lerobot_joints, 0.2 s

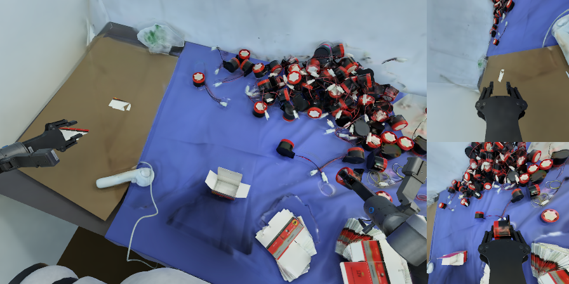R joints 9 58 -10 -122 115 34 -55, 473 -269 159, 71 16 -69, -13 -93 -35, 41. L joints 39 42 -58 -90 -2 -39 -56, 340 552 170, 87 -29 -39, -47 -29 -83, 37. Camera 115 14 807, 45 16 -88, 34 -94 0
{"right_j1.pos": 8.8, "right_j2.pos": 58.4, "right_j3.pos": -10.2, "right_j4.pos": -121.8, "right_j5.pos": 115.3, "right_j6.pos": 34.4, "right_j7.pos": -55.3, "right_grip.pos": 56, "left_j1.pos": 39.3, "left_j2.pos": 42.1, "left_j3.pos": -58.5, "left_j4.pos": -89.8, "left_j5.pos": -2.0, "left_j6.pos": -39.4, "left_j7.pos": -56.1, "left_grip.pos": 52}

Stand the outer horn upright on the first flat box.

{"right_j1.pos": 11.4, "right_j2.pos": 52.4, "right_j3.pos": -13.2, "right_j4.pos": -121.5, "right_j5.pos": 112.6, "right_j6.pos": 33.8, "right_j7.pos": -48.3, "right_grip.pos": 0, "left_j1.pos": 39.3, "left_j2.pos": 44.5, "left_j3.pos": -53.8, "left_j4.pos": -93.7, "left_j5.pos": -11.4, "left_j6.pos": -34.6, "left_j7.pos": -59.1, "left_grip.pos": 62}
